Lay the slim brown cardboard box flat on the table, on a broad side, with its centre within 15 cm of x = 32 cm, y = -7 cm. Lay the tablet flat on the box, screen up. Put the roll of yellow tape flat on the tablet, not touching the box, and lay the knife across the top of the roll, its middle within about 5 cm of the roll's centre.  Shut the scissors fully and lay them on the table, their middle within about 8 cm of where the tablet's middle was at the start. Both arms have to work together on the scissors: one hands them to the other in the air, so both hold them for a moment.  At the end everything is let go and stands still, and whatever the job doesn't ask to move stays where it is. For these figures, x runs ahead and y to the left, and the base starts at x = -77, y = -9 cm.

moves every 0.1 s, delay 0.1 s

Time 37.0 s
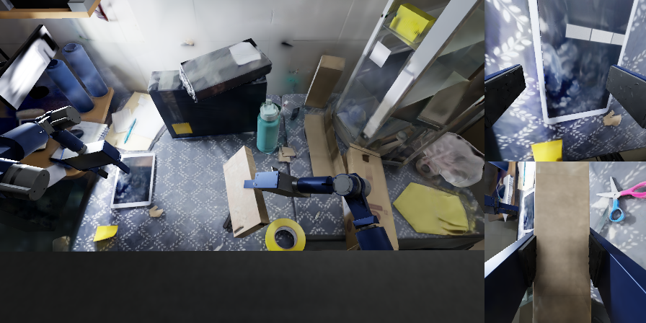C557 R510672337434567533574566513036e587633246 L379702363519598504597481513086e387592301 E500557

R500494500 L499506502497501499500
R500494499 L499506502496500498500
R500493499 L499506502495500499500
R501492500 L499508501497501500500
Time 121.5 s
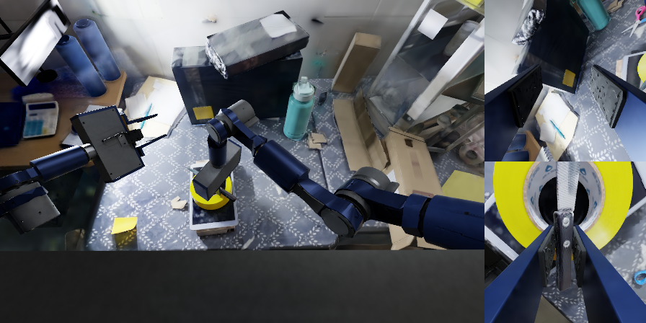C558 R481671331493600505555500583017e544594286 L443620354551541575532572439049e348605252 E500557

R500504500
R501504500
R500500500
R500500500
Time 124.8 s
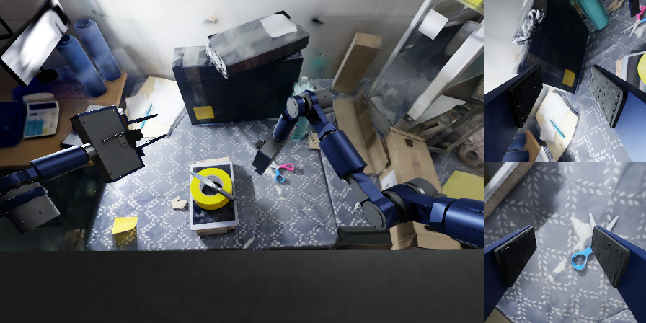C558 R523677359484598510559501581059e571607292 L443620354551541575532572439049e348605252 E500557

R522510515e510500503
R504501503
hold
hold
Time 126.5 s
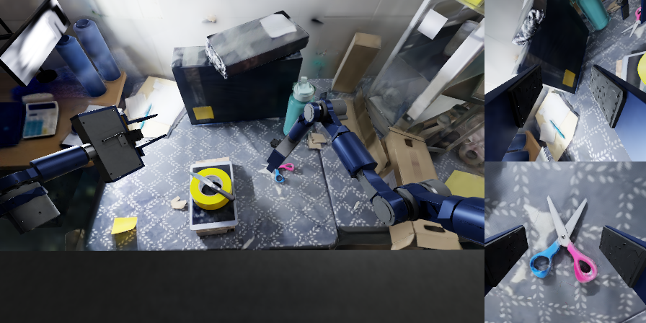C558 R531686367484598513562500578077e576607293 L443620354551541575532572439049e348605252 E500557

R499504500
R500505500
R500505500
R500504500
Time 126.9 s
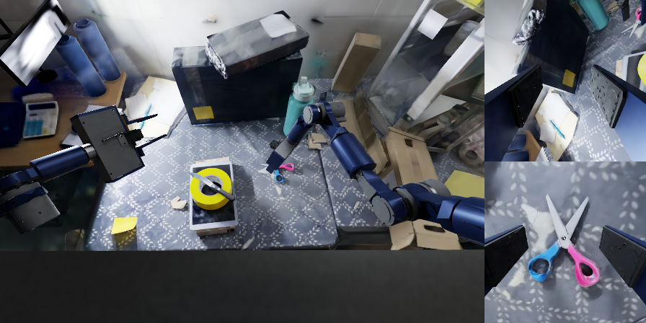C558 R531688367484598513562500578077e576607293 L443620354551541575532572439049e348605252 E500557

R500504500
R500505500
R500505500
R500504500
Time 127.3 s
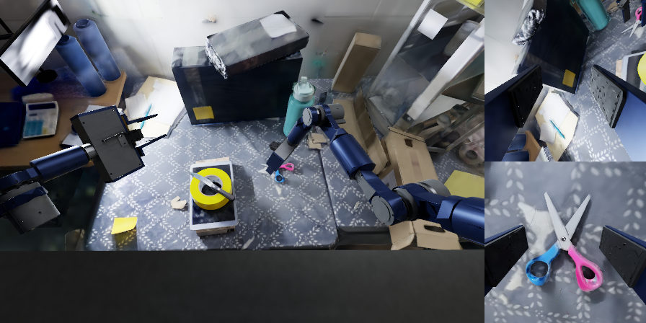C558 R531690367484598513563500578077e576607293 L443620354551541575532572439049e348605252 E500557

R500504500
R500504500
R500504500
R500504500
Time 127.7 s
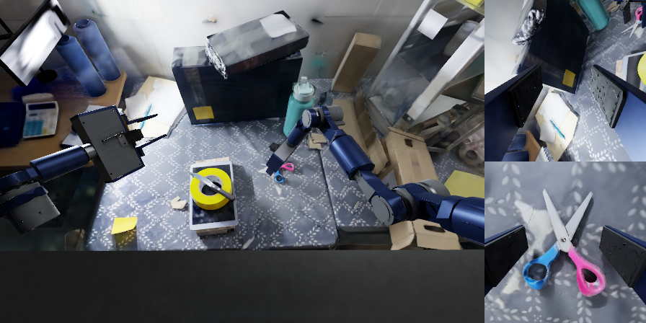C558 R531692367484598513563500578077e575607293 L443620354551541575532572439049e348605252 E500557

R499504500
R500504500
R500503500
R500503500
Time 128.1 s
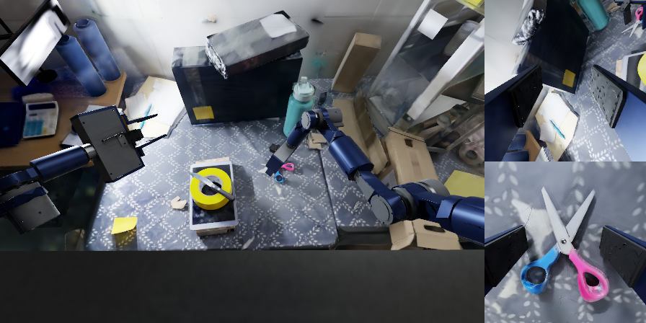C558 R531693367484598513563500578077e575607293 L443620354551541575532572439049e348605252 E500557

R500503501
R500500500
R500500500
hold
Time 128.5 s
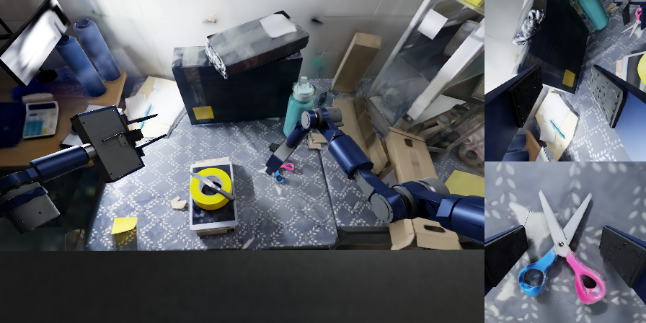C558 R531693368484598513563500578077e575606294 L443620354551541575532572439049e348605252 E500557

hold
R500500500500501500460
R500499500499501500460
R500499500499500500460
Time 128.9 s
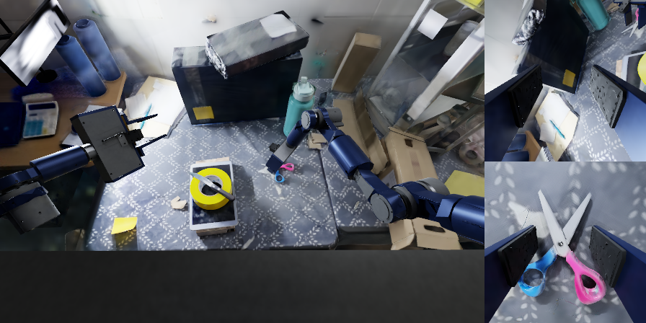C558 R531693368484598513563499578048e575606294 L443620354551541575532572439049e348605252 E500557

R500500500500500500460
R500500500500500500474
R500501499500501500486
R500500500500501500486
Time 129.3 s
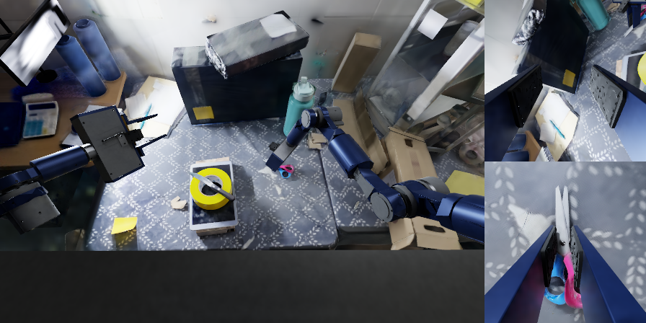C558 R531693368484598514563499578014e575606294 L443620354551541575532572439049e348605252 E500557

R500500500500500500486
hold
R501500499500500500540
R501499499500500500540
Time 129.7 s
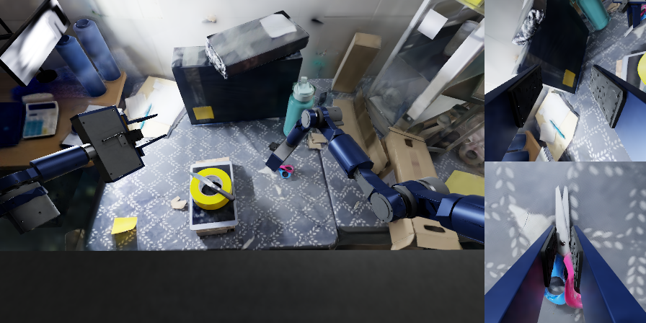C558 R531693368484598514563500578022e575606294 L443620354551541575532572439049e348605252 E500557

R502499499500500500540
R502498499500500500531
R502498499500500500519
R502498499
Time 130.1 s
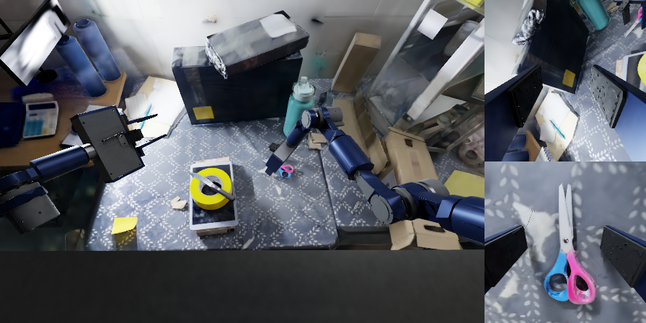C558 R531692367484598513563500578081e575607293 L443620354551541575532572439049e348605252 E500557

R505498497502497503500
R506498496504495506500
R509500495504495506500
R505500497503497503500
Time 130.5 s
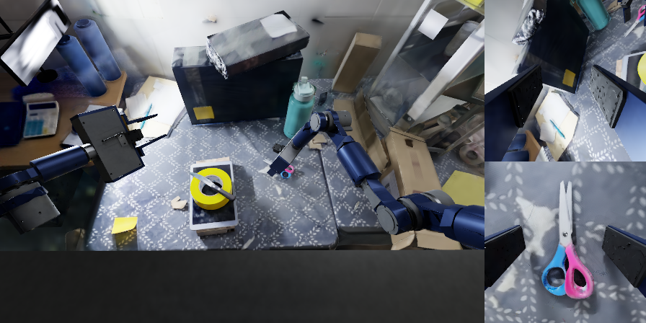C558 R533691366478596516559501581083e580612289 L443620354551541575532572439049e348605252 E500557

R504500497502497503500
R504499497503496504500
R505500496503496504500
R505500497503496504500
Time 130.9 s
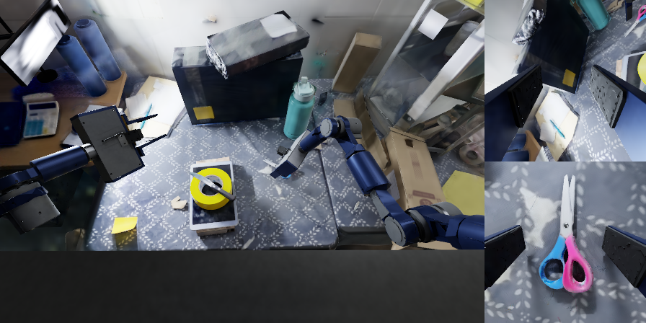C558 R535691365472594518555500584083e585616285 L443620354551541575532572439049e348605252 E500557

R504500498502497503500
R504500498
R504500498
R504500497
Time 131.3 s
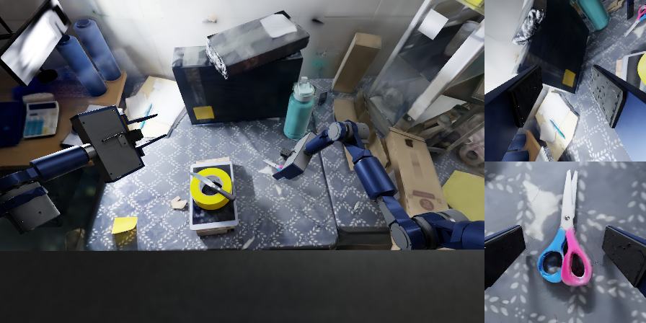C558 R536692364468593519552500586083e588619283 L443620354551541575532572439049e348605252 E500557

R503500497
R504500498
R504500498
R504500497
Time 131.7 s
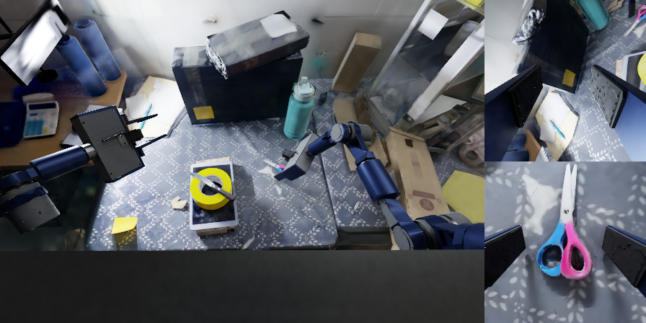C558 R538692363468593519552500586083e590620281 L443620354551541575532572439049e348605252 E500557

R504500497
R504500498
R503500498
R502500499
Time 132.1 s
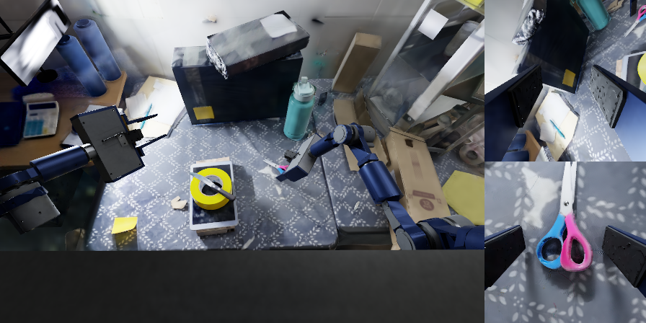C558 R540692362468593519552500586083e591620280 L443620354551541575532572439049e348605252 E500557

hold
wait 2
R500500500500500500494
R500500500500500500494
R500500500500500500488
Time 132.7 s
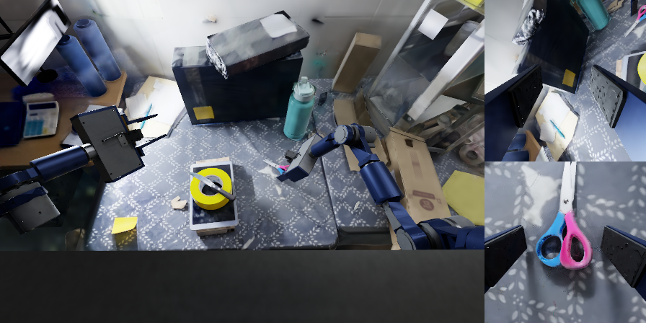C558 R540692362468593519552500586079e591620280 L443620354551541575532572439049e348605252 E500557

R500500500500500500488
R500500500500500500488
R499500499500500500488
R500500500500500500488
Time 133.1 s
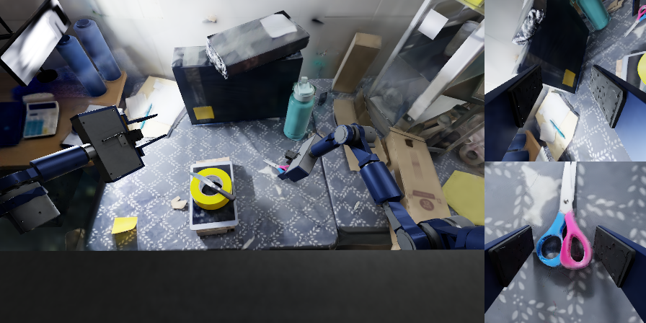C558 R540692362468593519552500586062e591620280 L443620354551541575532572439049e348605252 E500557

R500500500500500500488
R500500500500500500488
R500500500500500500494
R500500500500500500494
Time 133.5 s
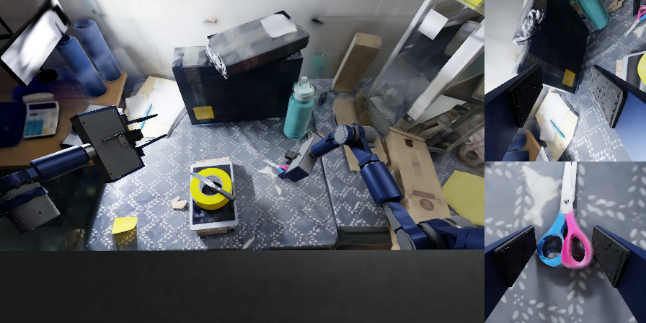C558 R540692362468593519552500586059e591621280 L443620354551541575532572439049e348605252 E500557

R500485500500500500494
R500470500500500500504
R496466499
R491468496
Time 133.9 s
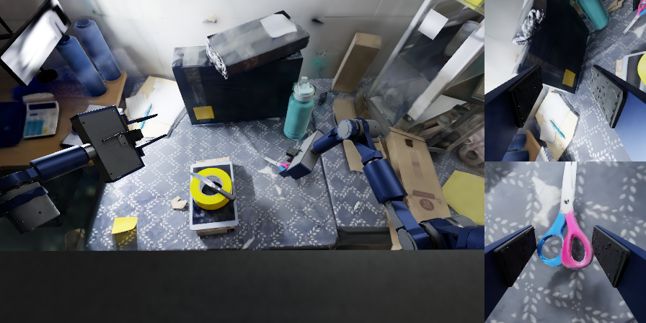C558 R540684361468593519552501586059e592620281 L443620354551541575532572439049e348605252 E500557

R490468495
R490468496
R494482498
R498496499
